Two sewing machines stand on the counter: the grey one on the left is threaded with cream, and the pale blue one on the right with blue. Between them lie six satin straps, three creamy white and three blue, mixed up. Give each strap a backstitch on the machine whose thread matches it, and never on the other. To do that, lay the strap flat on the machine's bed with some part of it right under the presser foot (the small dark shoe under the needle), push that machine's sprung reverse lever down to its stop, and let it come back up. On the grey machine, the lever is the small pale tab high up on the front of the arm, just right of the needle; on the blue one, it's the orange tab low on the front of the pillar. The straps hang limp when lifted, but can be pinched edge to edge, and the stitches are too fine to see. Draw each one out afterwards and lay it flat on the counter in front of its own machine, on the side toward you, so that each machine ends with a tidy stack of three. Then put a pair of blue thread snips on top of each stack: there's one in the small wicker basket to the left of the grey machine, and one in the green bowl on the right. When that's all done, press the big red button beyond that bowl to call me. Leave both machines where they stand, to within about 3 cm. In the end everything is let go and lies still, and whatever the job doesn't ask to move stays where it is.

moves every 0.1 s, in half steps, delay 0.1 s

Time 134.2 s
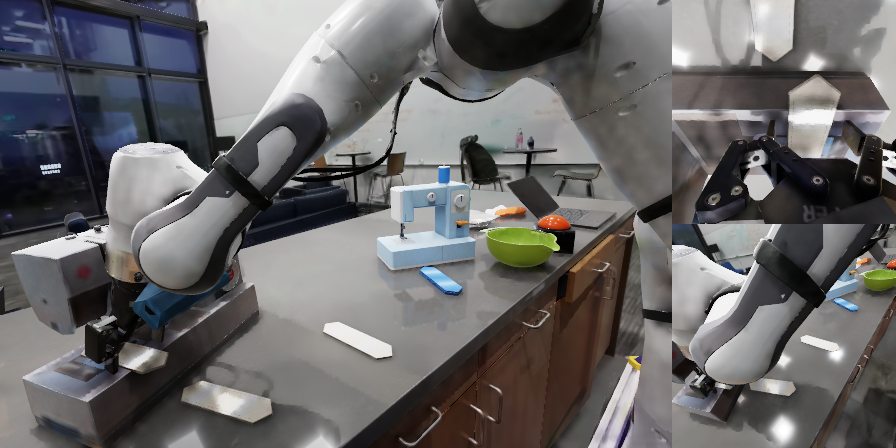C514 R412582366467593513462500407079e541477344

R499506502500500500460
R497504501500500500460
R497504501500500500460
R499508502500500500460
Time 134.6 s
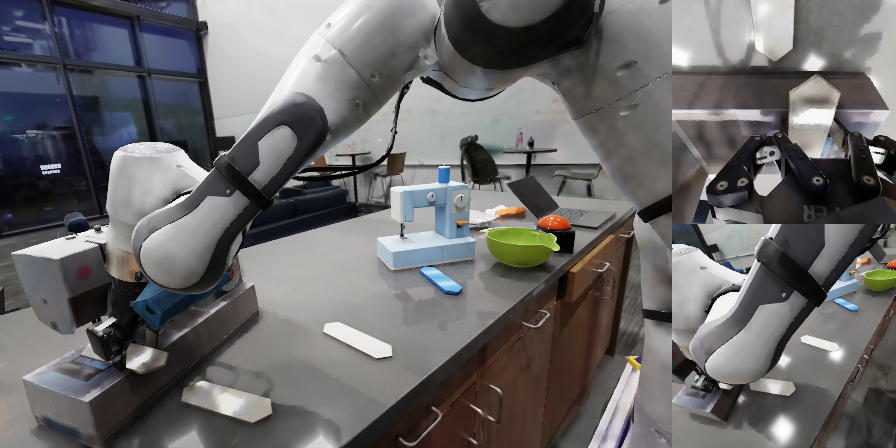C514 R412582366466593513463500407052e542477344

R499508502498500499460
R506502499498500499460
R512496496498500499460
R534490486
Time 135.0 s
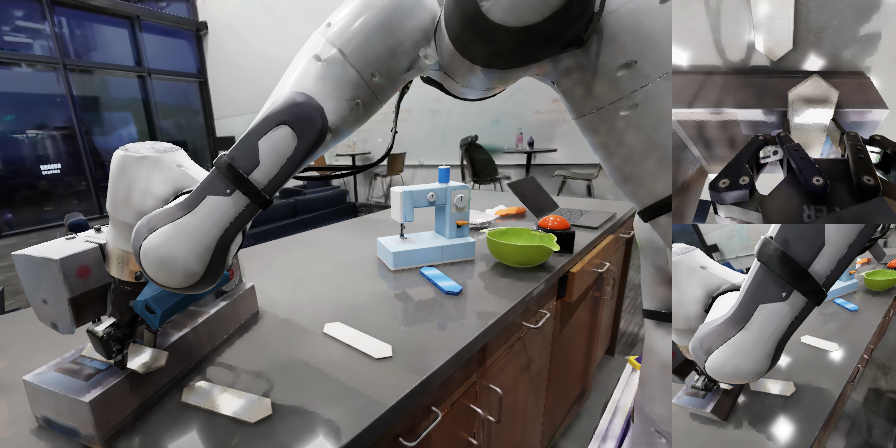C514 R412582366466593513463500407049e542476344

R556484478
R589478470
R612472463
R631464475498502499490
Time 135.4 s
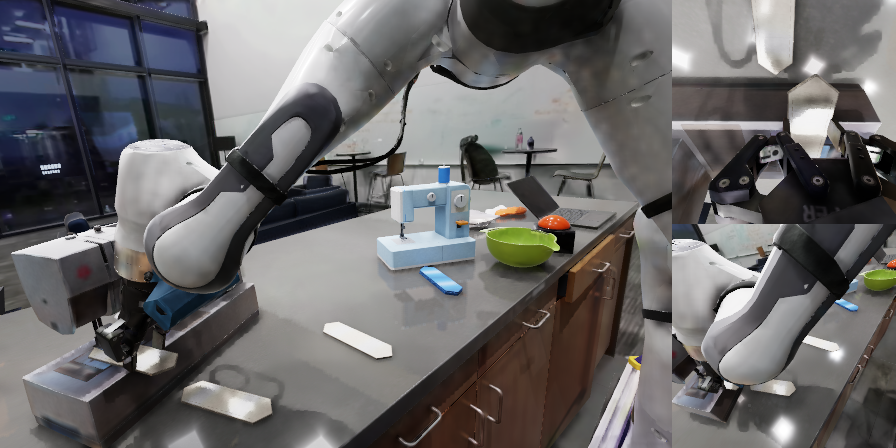C514 R418581364468594513463500407049e546472343

R641458488496502495490
R635458501494502494490
R627460508494500494490
R598482504496498495490
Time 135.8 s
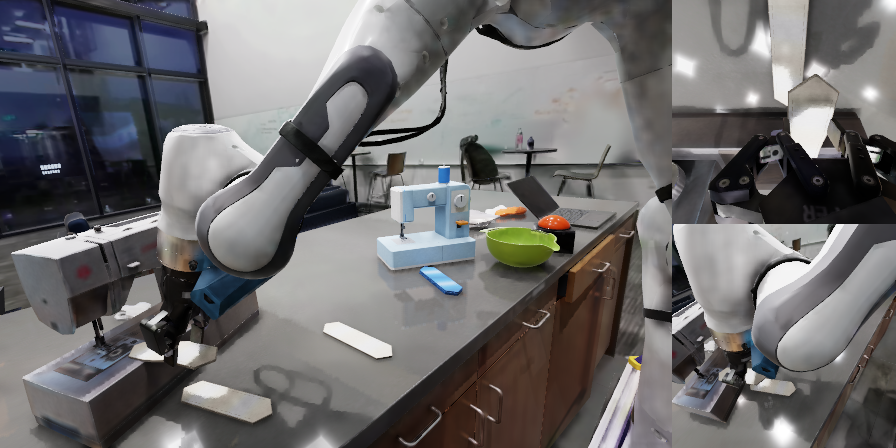C514 R436578363471595513461501408049e558463339

R575504500496496495490
R552536488494496494490
R537560483493496496490
R526574481492496497490
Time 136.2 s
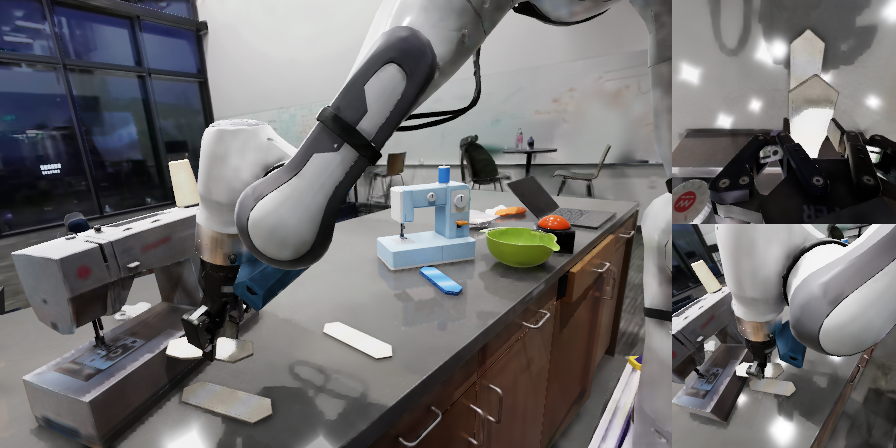C514 R449580364475596513461502408049e565460337

R520580482494496499490
R507582488496496500490
R498580496
R487568502
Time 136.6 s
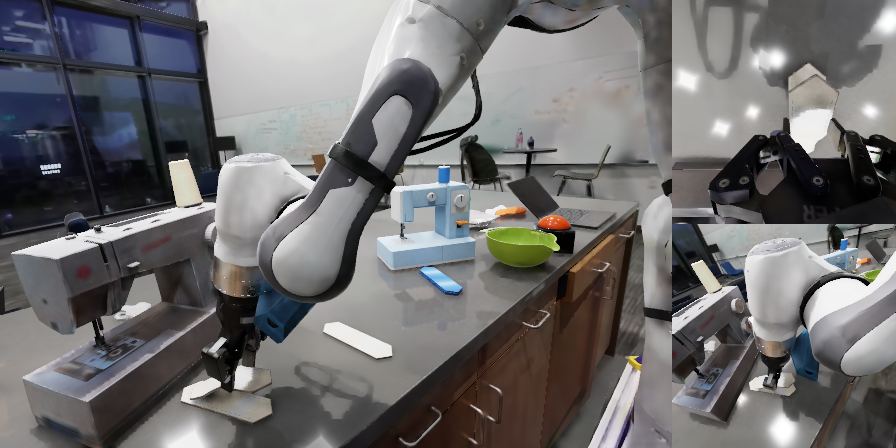C514 R455592361478597510462501408049e562461339

R482560503
R478544501
R477534500
R475518499
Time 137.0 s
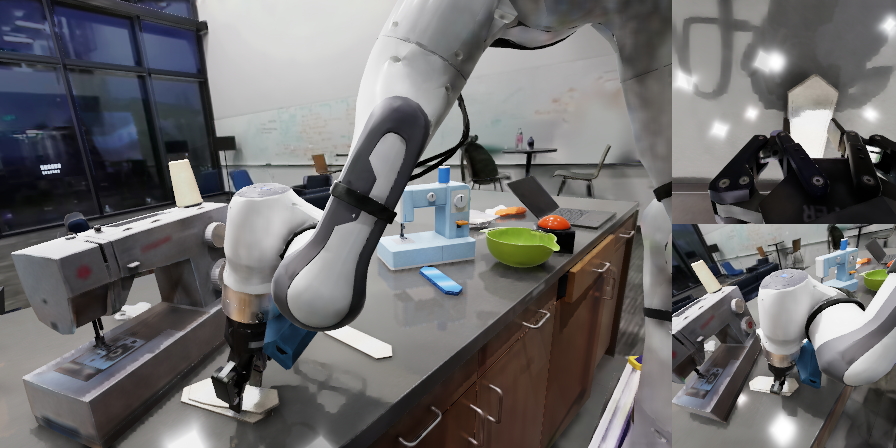C514 R456601362478597509462500407049e557464342

R474508500
R477504500
R477504500
R477504500
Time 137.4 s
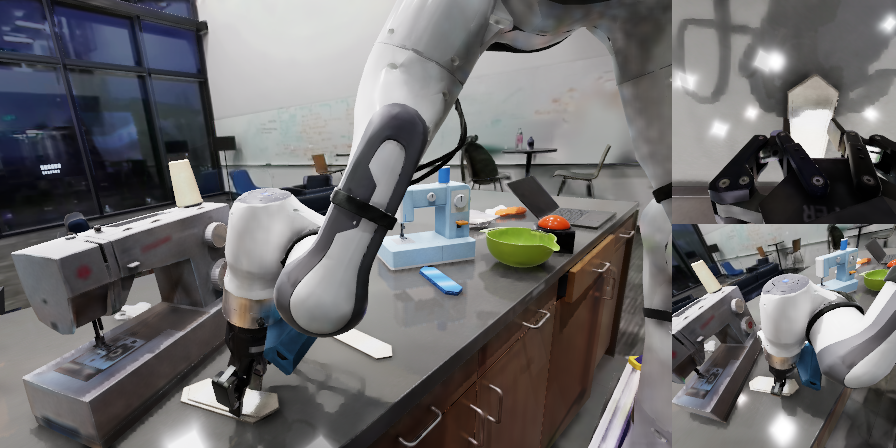C514 R456602361478597509462500407049e556465342

R477504500
R478504501
R482504503
R489504503
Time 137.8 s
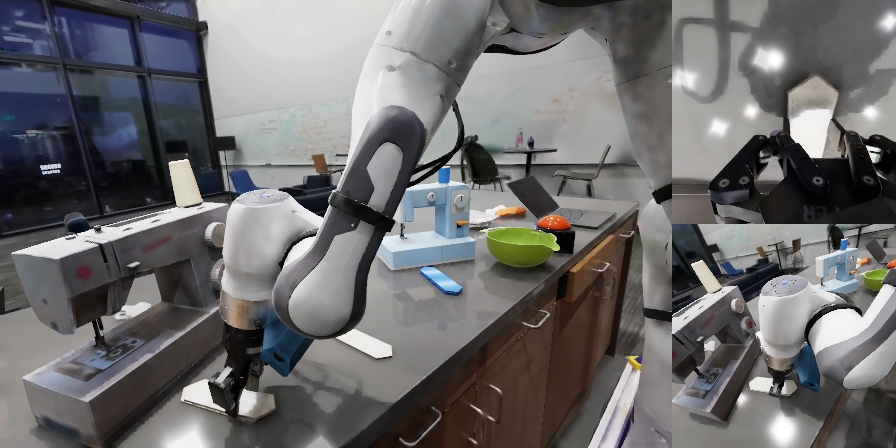C514 R454602361477597510462500407049e555465342

R493504503
hold
R502504501
R504504500
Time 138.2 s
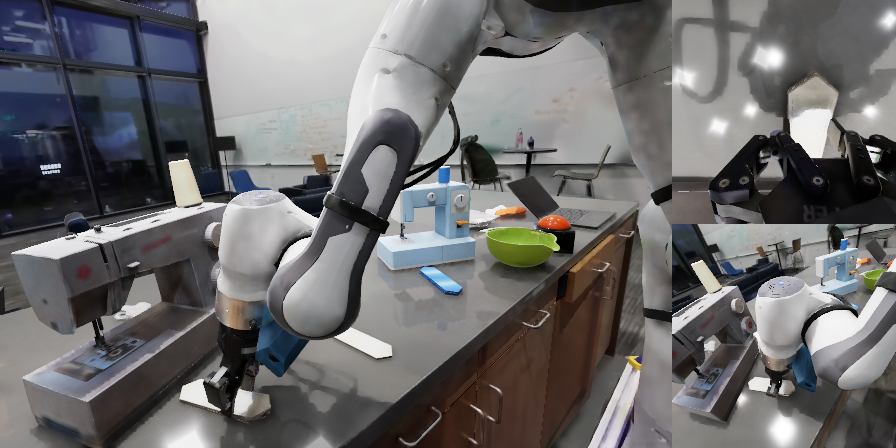C514 R453602362476597510463500407049e554466342

R504504500
R504504500
R504504500
R504504500
R504504500
R504504500
R504502500500500500523
R504502500500500500523
R504500500500500500523
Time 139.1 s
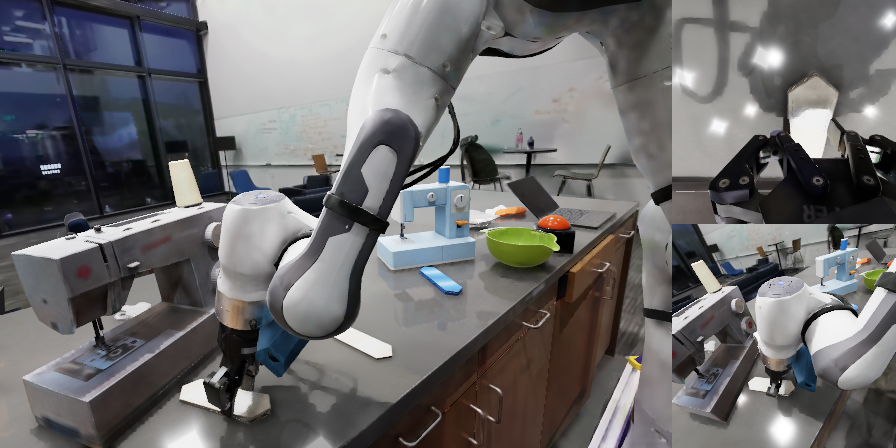C514 R453603362476597510463500407053e554466342

R503494499500500500516
R497472498501502503506
R495456497
R498426499499508502500
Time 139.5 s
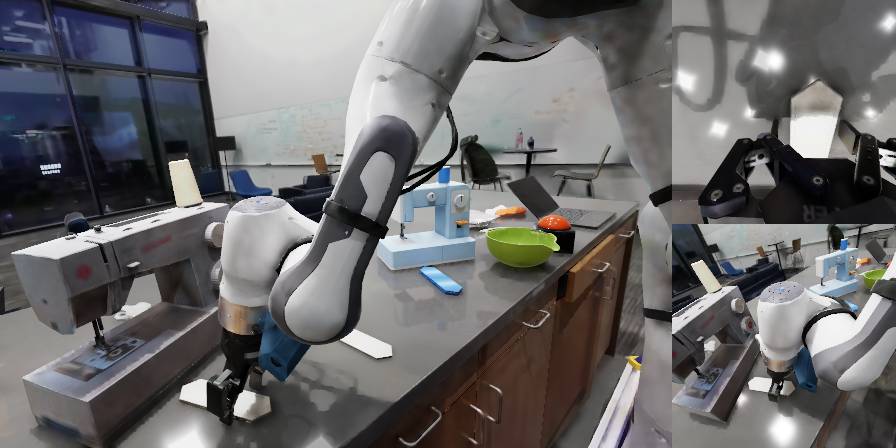C514 R454605362477597509462500407072e554466343

R502394501499512502500
R523378509498516499500
R543372517499518497500
R581396536498520496500
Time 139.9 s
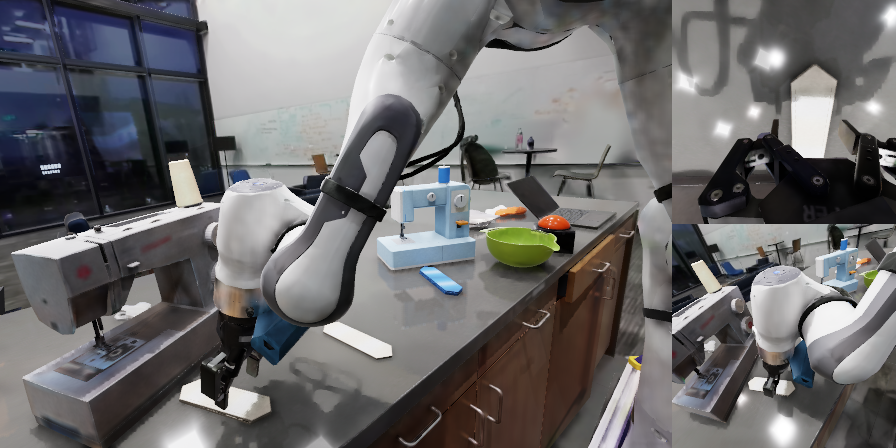C514 R453597364477597510457500410072e558464341

R615422550498520496500
R652452566496522495500
R675468575496522495500
R685474581496522495500
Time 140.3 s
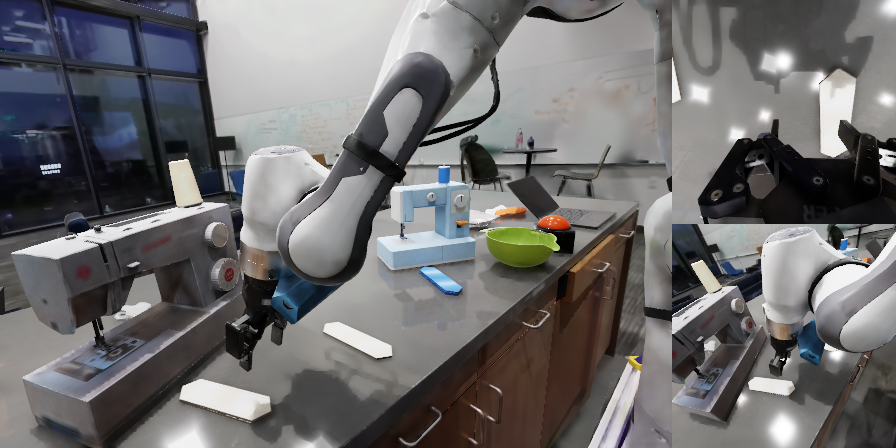C514 R465589373480597512447500415072e568458338

R684472583497520498500
R677472579498520499500
R668472574499518502500
R643478558499516502500
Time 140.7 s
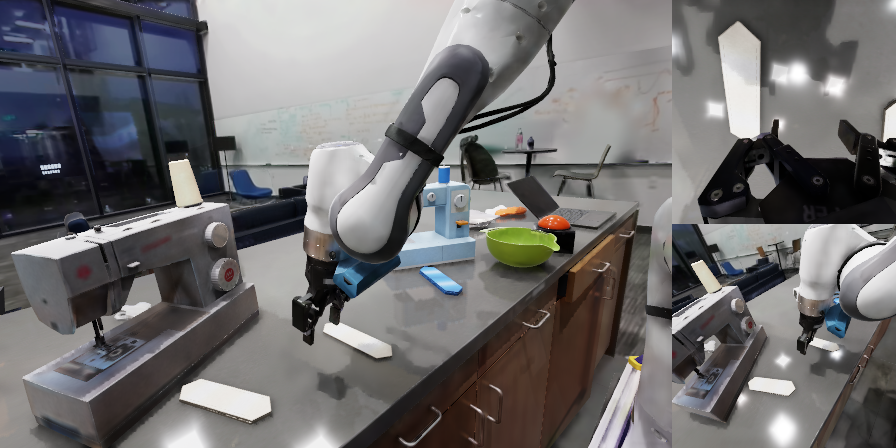C514 R490589388486598513437501423072e579455336

R618486545498514503500
R580510526500508504500
R551532513501504506500
R528550501
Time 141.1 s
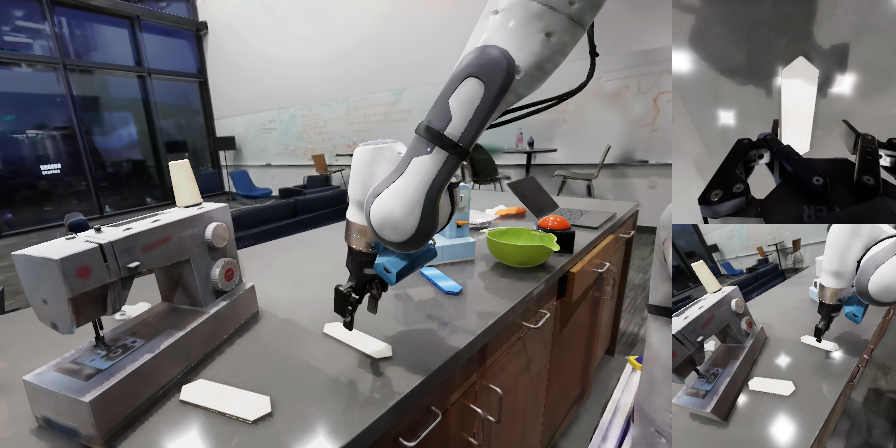C514 R507591397488598513430501428072e585453335

R514562497
R506556499
R502546504
R500532507
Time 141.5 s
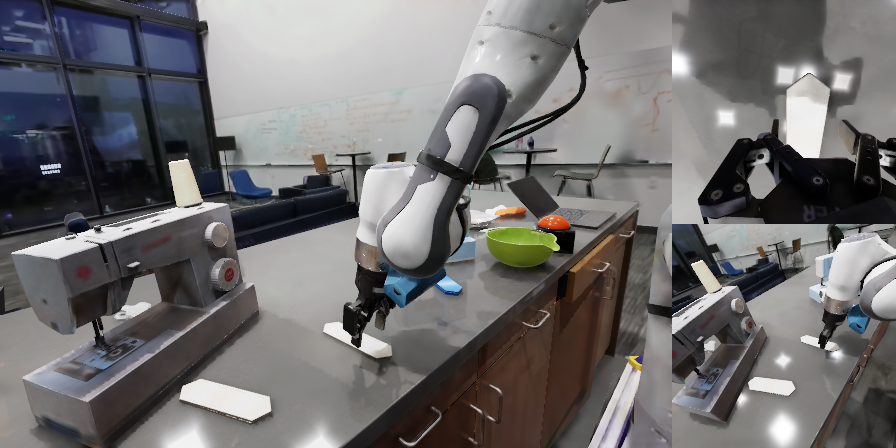C514 R510600396487598513430500429072e581455339

R500522507
R499506509
R499498509
R500498507
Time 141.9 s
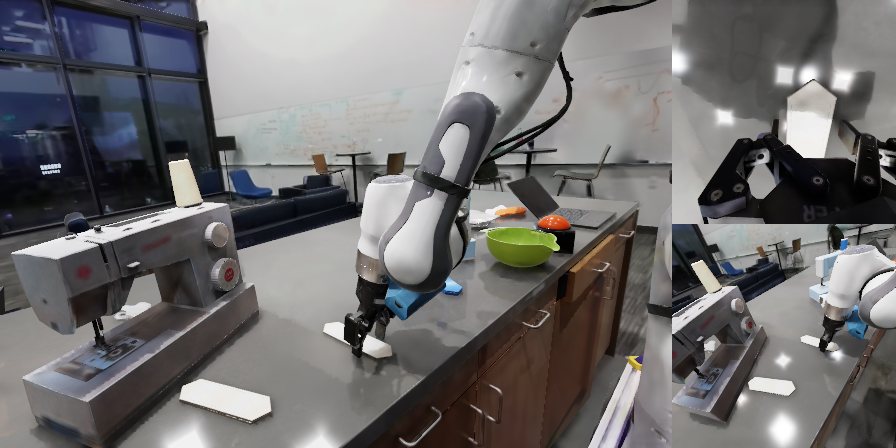C514 R509605396486598513430500428072e577456342

R501498506
R501498506
R501498506
R501498506
R502498504
hold
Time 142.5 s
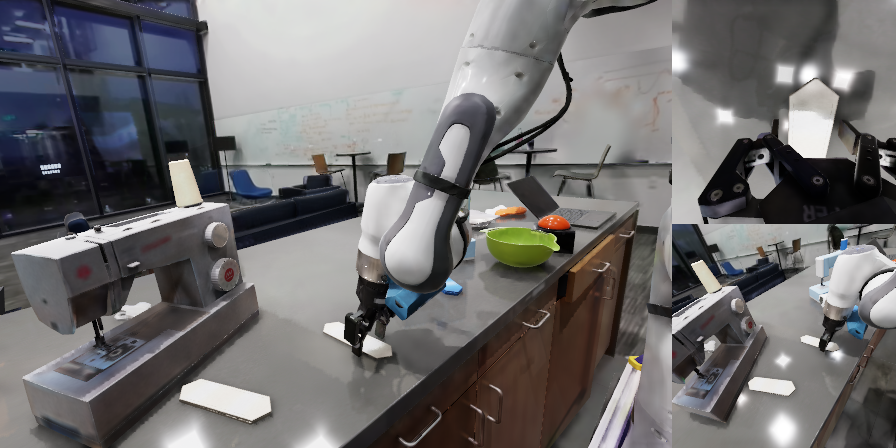C514 R510605397486598514430500428072e577456342

hold
hold
hold
hold
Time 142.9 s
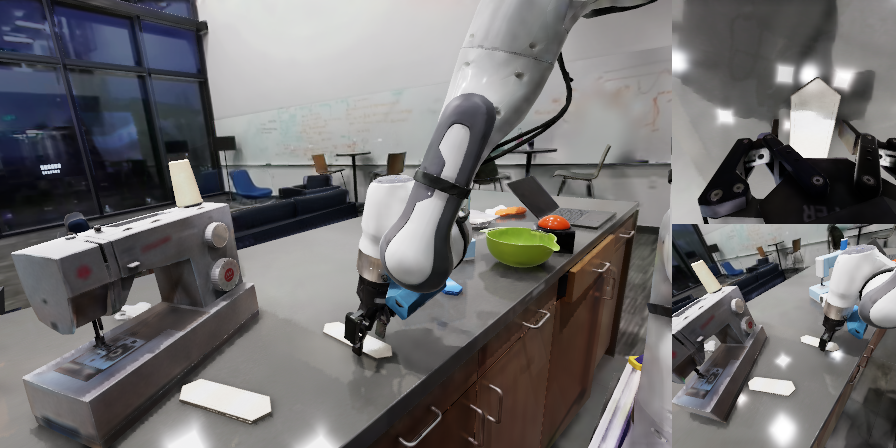C514 R510605397486598514430500428072e577456343

hold
hold
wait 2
R499498497500498500460
R499498497500498500460
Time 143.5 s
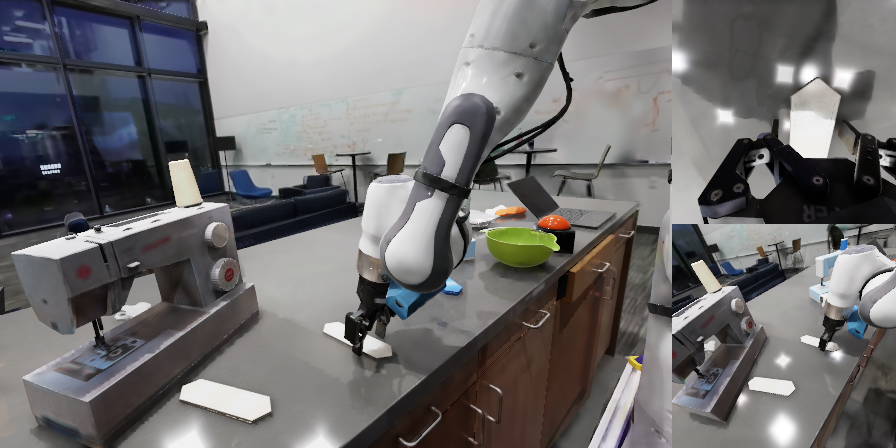C514 R510605397486598514430500428070e577456342

R501500498498498499460
R507504500498500499460
R512508500497500498460
R512508500497502498460
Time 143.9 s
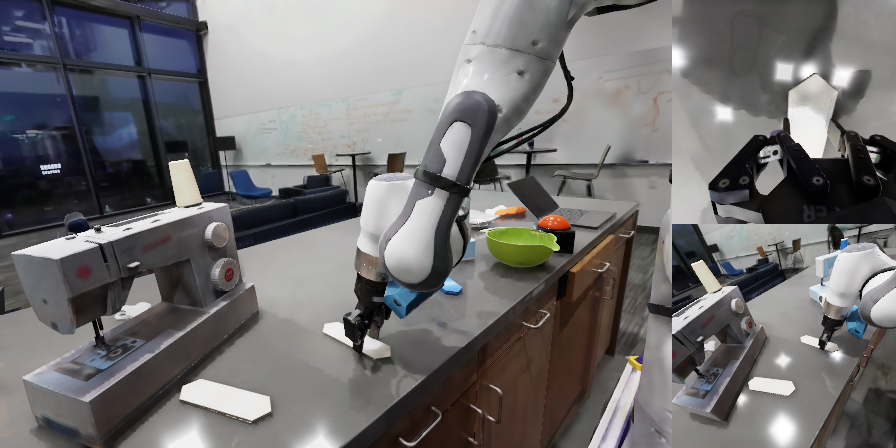C514 R508603397485598514431500428049e578456342

R512498500497500498460
R512488500
R510456499498496499490
R507426497500494500490
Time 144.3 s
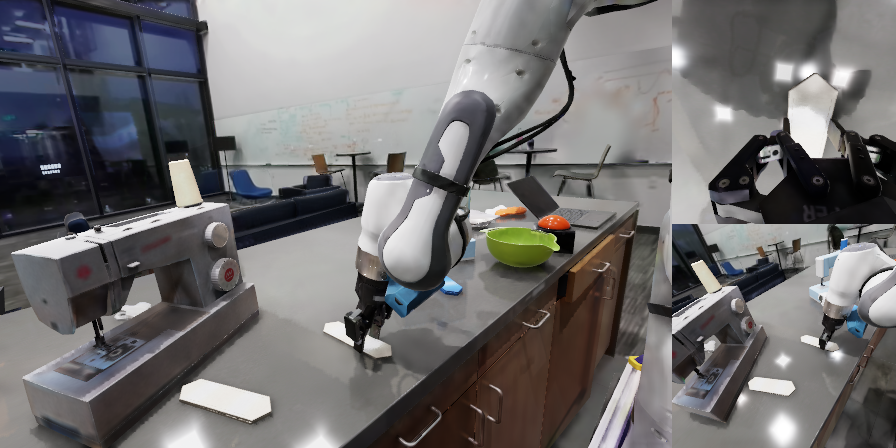C514 R509603397485598514431500427049e578456341

R497378493502488504490
R485338491503486507490
R459318479504482509490
R437312468504480512490
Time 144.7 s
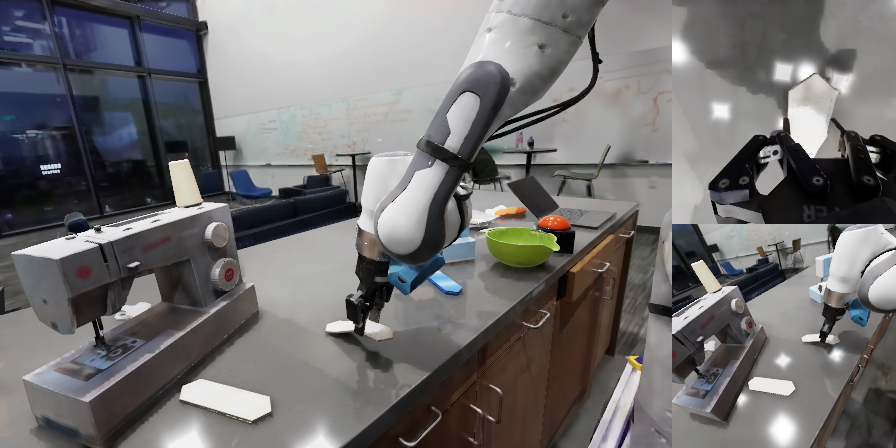C514 R509592398484598514435500424049e586453335

R402334453504478512490
R375358444503476511490
R350394438501478510490
R334420437499478509490
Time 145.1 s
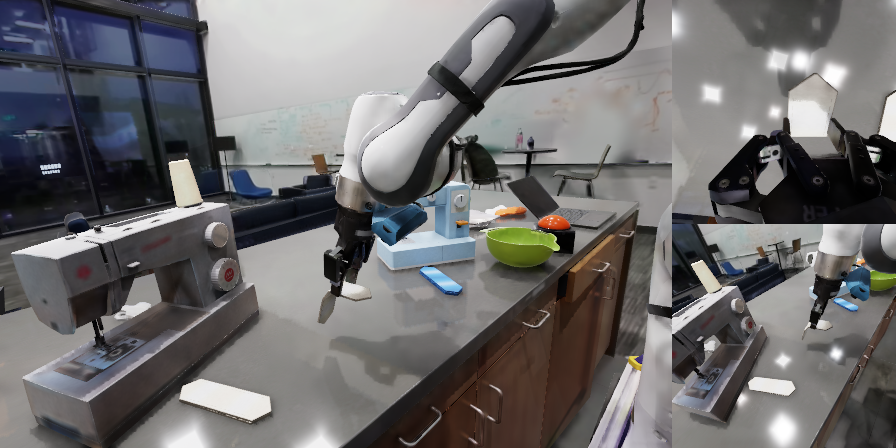C514 R496569394477596516444501417049e595452325

R326438439500482507490
R319448442499484506490
R314454444499484506490
R313454445500484504490
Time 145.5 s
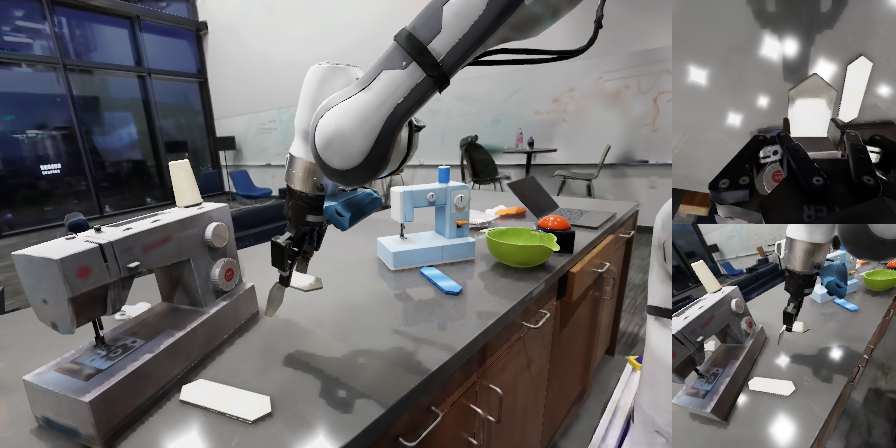C514 R473560385471594515454500411049e589452327

R315462442500486504490
R314468436501488503490
R321480429499494502490
R326488423
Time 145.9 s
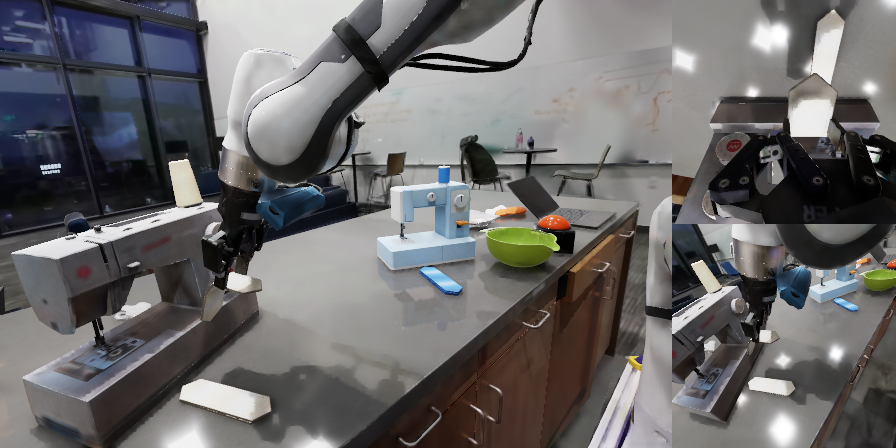C514 R449555376467593513462500407049e576455333

R349496428
R368498435
R400496452
R427492466
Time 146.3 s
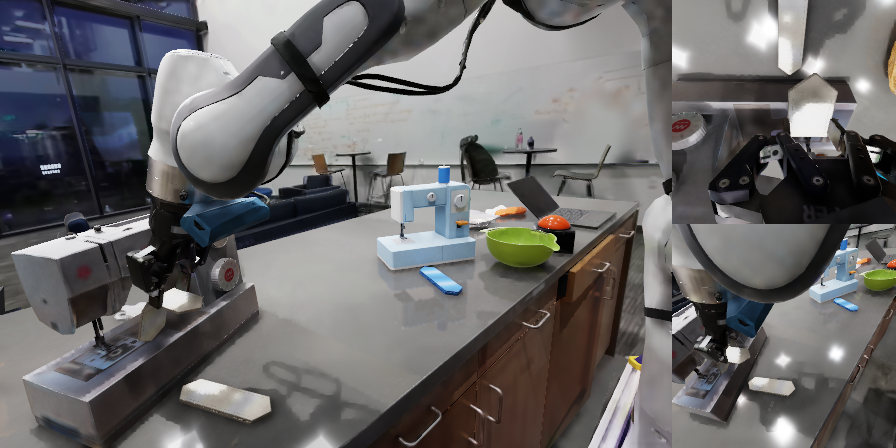C514 R429557366466593512464499407049e563461338

R453486481
R472480488
R483478489
R487476490
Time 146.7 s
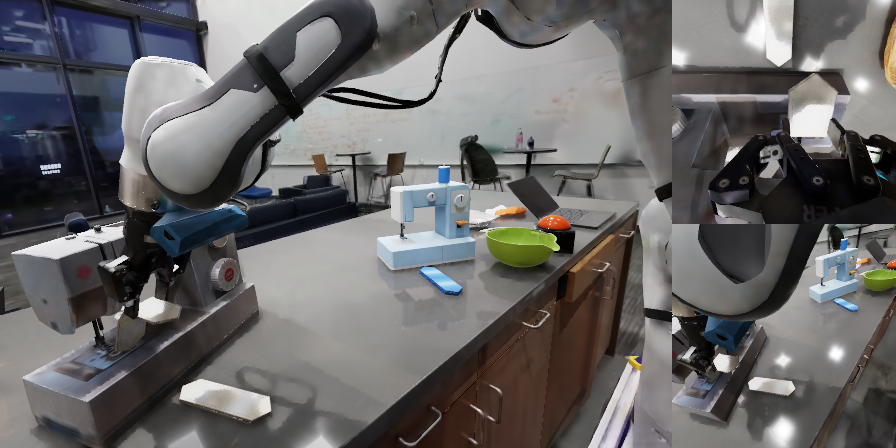C514 R423559364466594511464498407049e557464339

R490476489
R491478488
R493482489
R495488492
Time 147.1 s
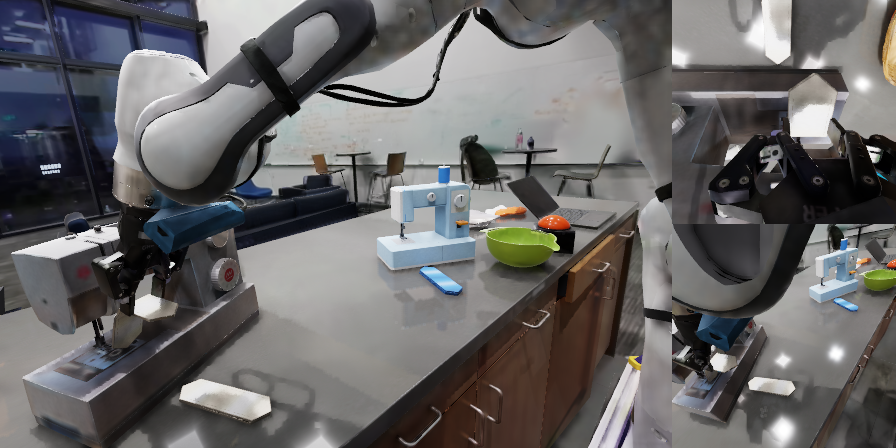C514 R422557363467594512463498407049e557464339

R500494500
R501500506
R503502507
R502502504
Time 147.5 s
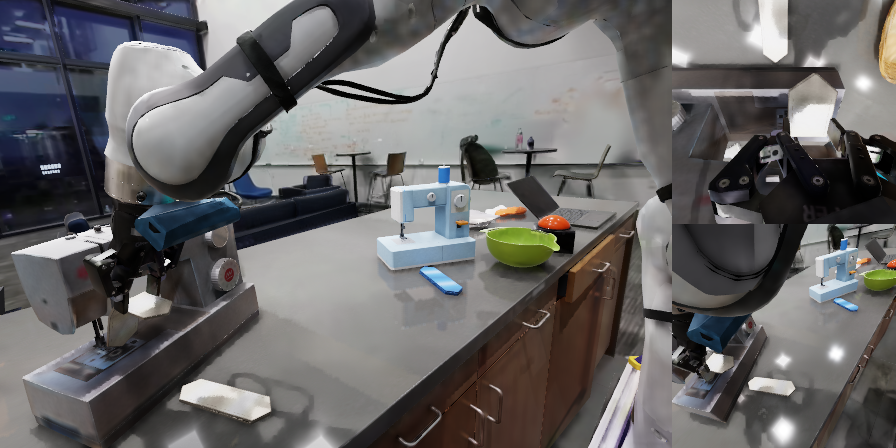C514 R421555362467594512462499407049e557464339

hold
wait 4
R503512499
R503522499
R508548498
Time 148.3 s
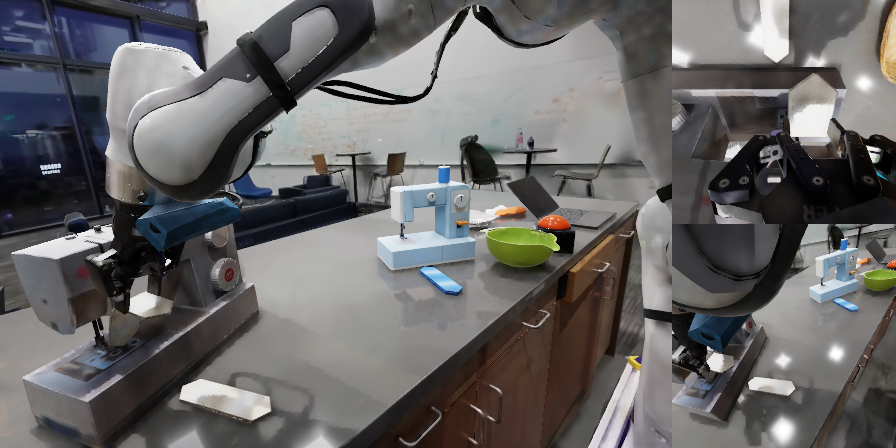C514 R421556363467594513462499407049e556464339

R509570496
R513582494
R515586491
R519582488
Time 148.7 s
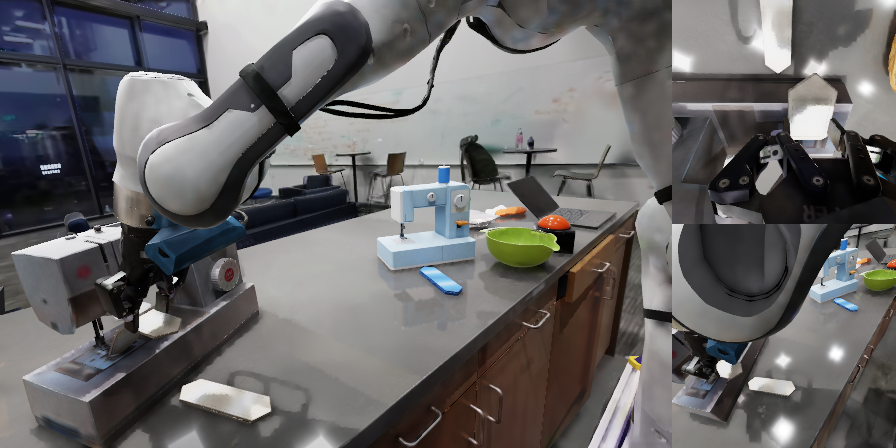C514 R423565362469594513463500407049e554465339

R522576488
R503560495501500506490
R483546504501502506490
R458530514501502506490
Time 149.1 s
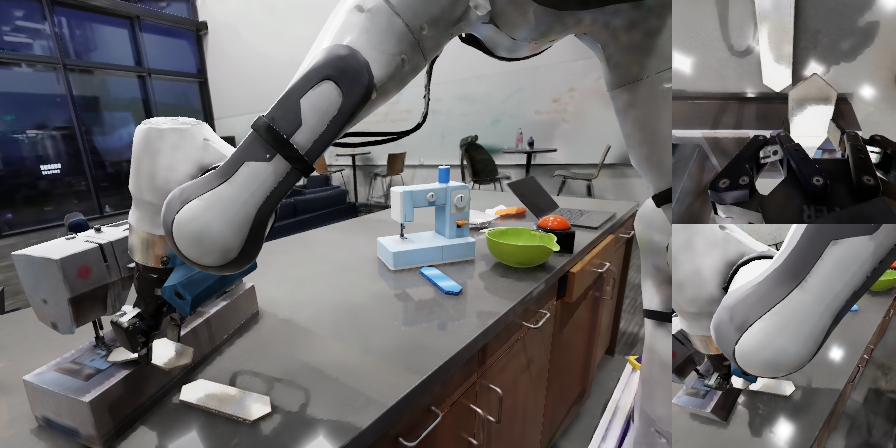C514 R426577361470594513463501407049e552467340

R438518520500502507490
R426512525500500507490
R422510527499500506490
R431512523
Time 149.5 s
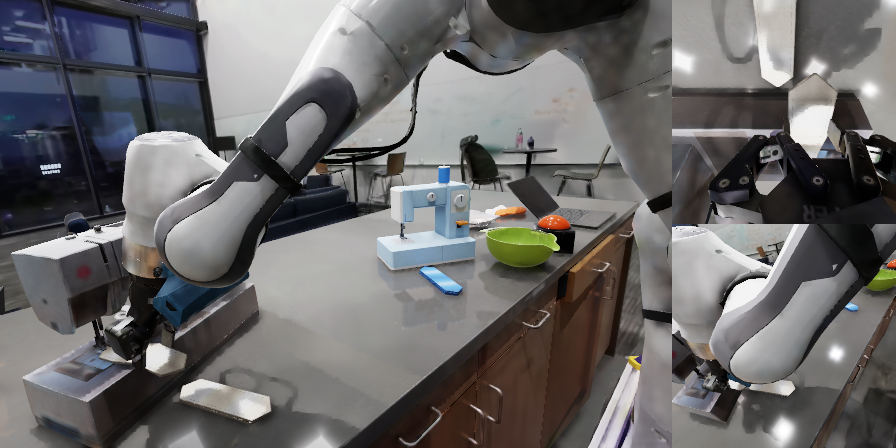C514 R421580363469594514462501407049e547471342

R441510520
R458508514
R471502508
R482500506
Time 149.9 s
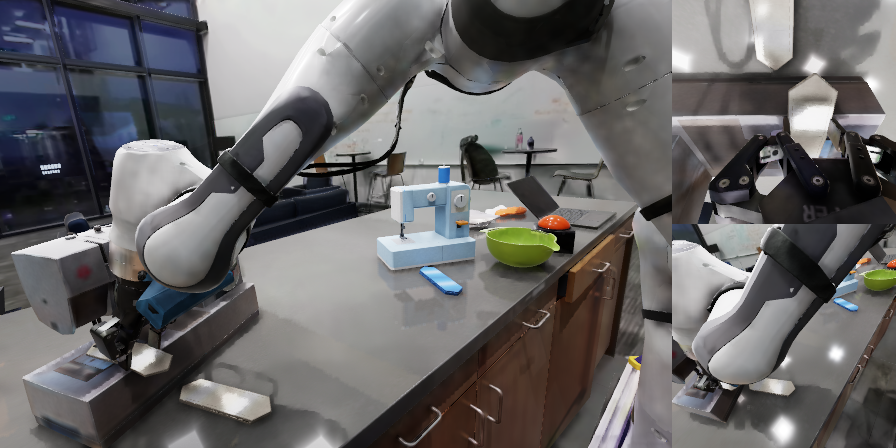C514 R414581366467594513461500408049e543475343

R489500503
R492502502
R493502503
R493502503
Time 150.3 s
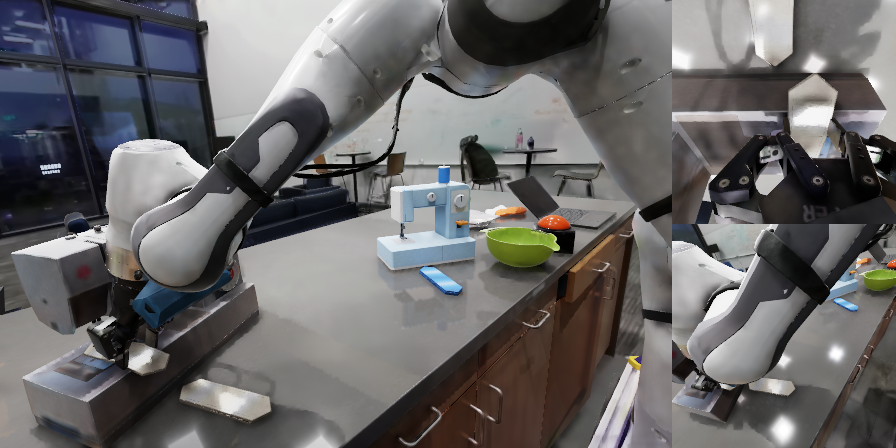C514 R413581366467594513461500408049e542476344

R494502501
hold
hold
hold
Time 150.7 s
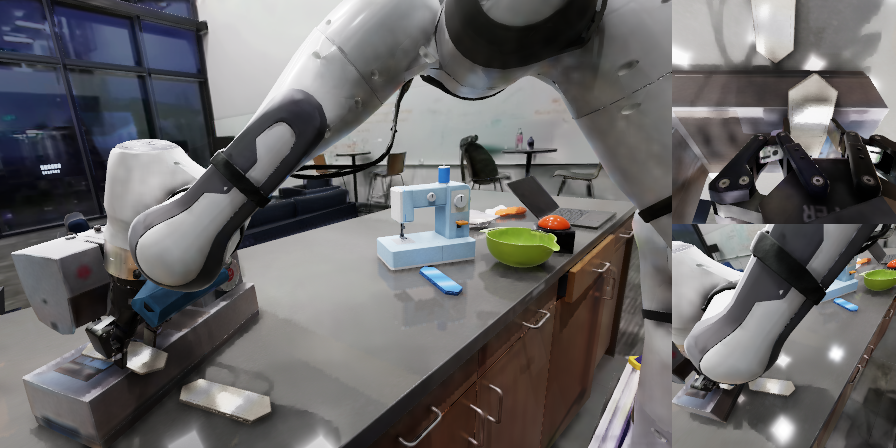C514 R412581367467593513463500407049e542477344

hold
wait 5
R501502498500500500523
R501502498500500500523
R501500498500500500523
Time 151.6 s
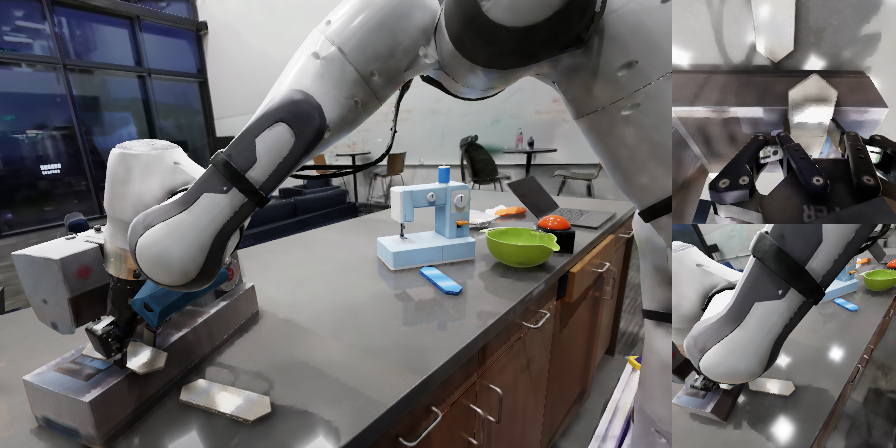C514 R412581367467594513462500407053e541477344

R501494498500500500516
R505478496499500502506
R510466495
R522434490
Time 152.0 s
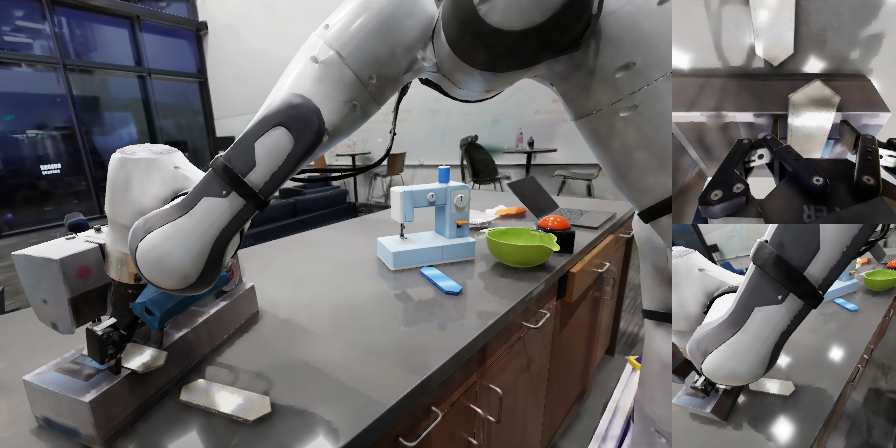C514 R412583366468594513462500407072e541477344

R536404484
R544360482
R551326482
R551318487
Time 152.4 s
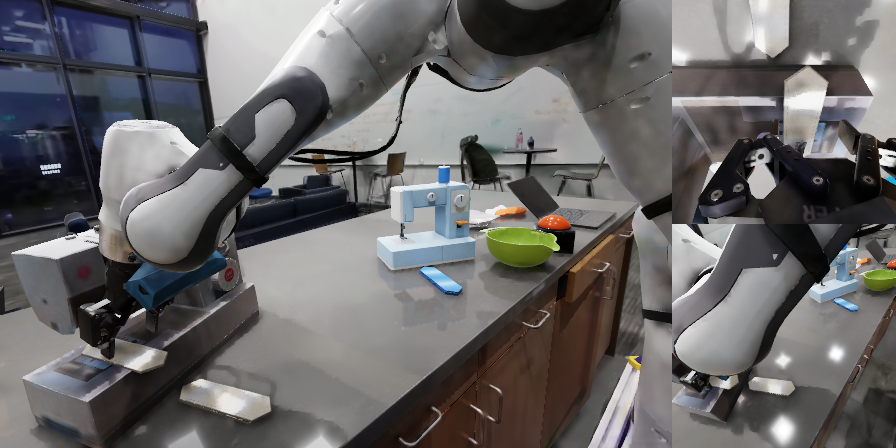C514 R412572365467593512462499407072e545473342

R547324492
R532362501
R517396506
R489440517
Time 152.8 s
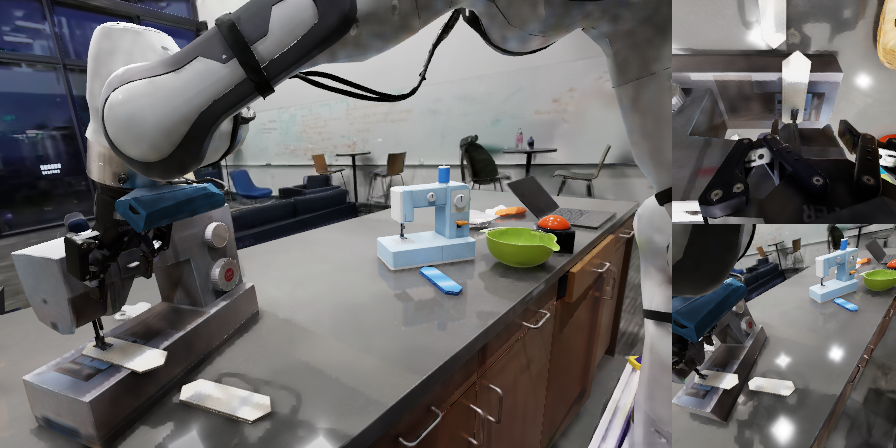C514 R416548363467593513462499407072e554466339

R468472525
R465494526
R465508523
R477508519
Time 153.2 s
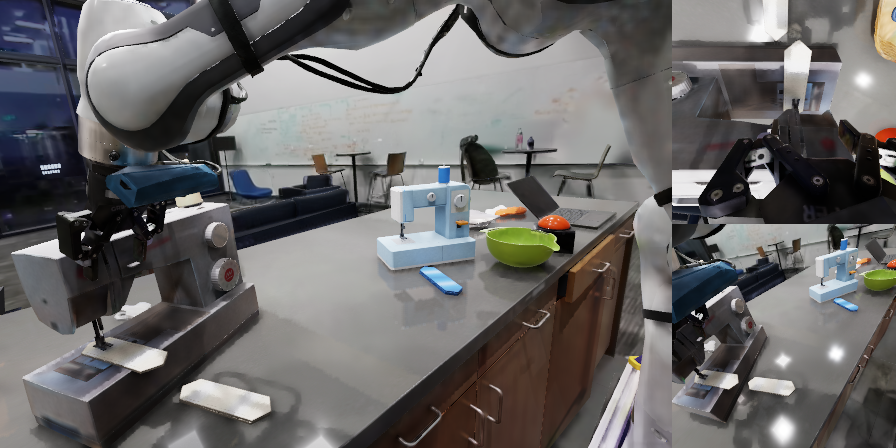C514 R413544365467594513463499407072e553466339

R486500515
R494490510
R498484511
R502482508
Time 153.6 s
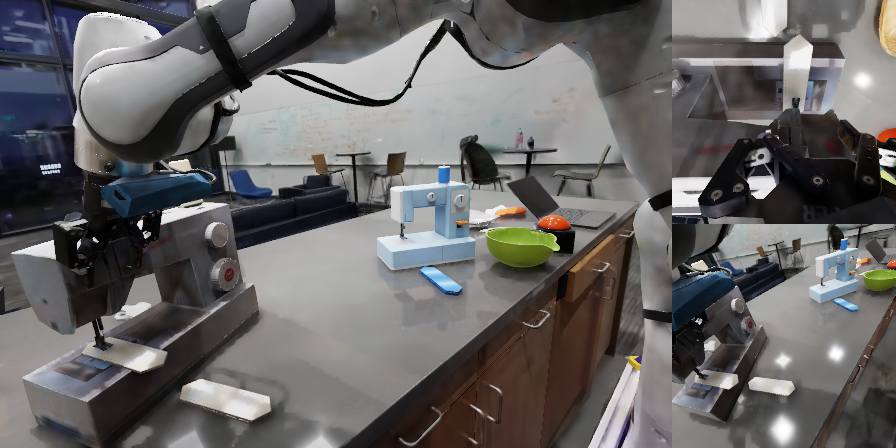C514 R411547366467594512463499407072e550469341

R502482508
R505486508
R506490506
R505494503
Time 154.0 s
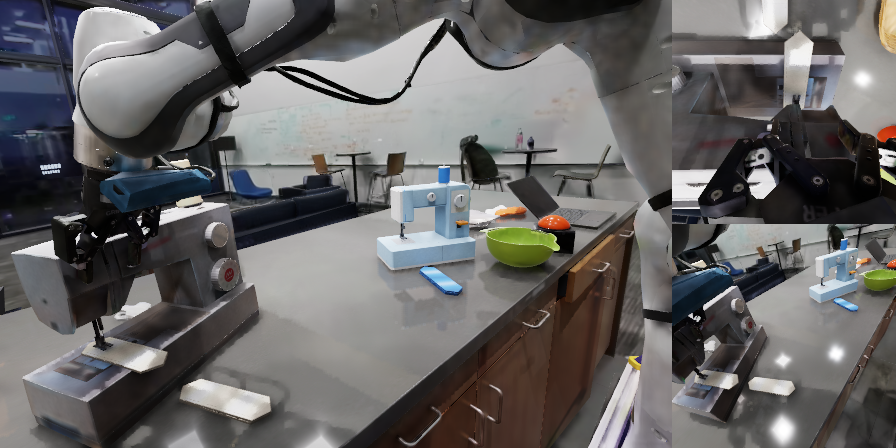C514 R410545367467594512462498407072e550469341

R505496503
R504498500
R504498500
R504498500
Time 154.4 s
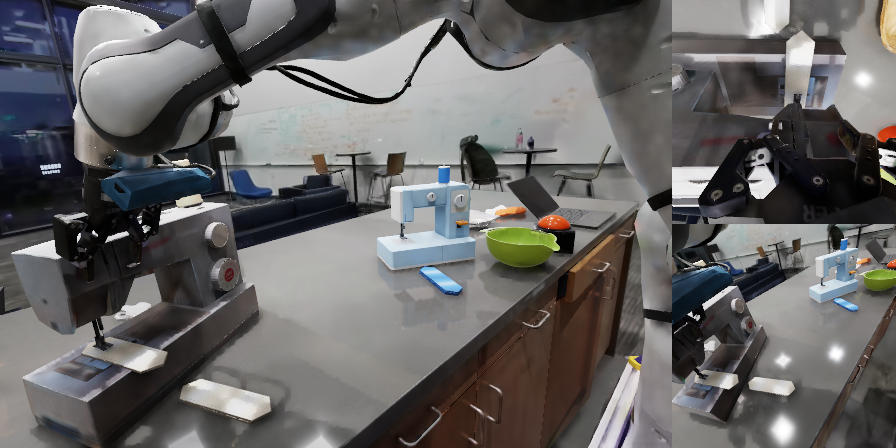C514 R411545367467594512463499407072e550469341

R504500500
R504500500
R503502499
R503502499
R503502499
R503502499
R503502499
R503508499
R503512499
